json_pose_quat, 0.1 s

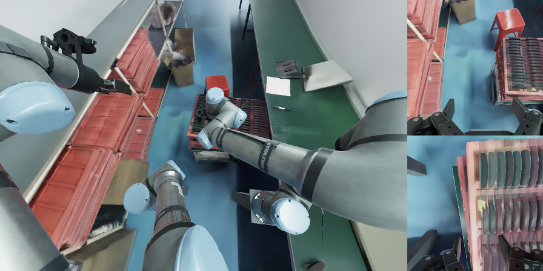R 429 7 316, 0 0 -100, 100 -9 0, 59. L 376 372 679, 47 1 -88, 0 -100 -2, 88. Camera 76 4 1009, 39 8 -92, 9 -99 -5
{"right": {"position": [0.429, 0.007, 0.316], "rotation": [0.002, 0.739, 0.674, 0.000], "gripper": 0.059}, "left": {"position": [0.376, 0.372, 0.679], "rotation": [0.007, -0.970, 0.002, -0.244], "gripper": 0.088}}

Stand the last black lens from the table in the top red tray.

{"done": true}
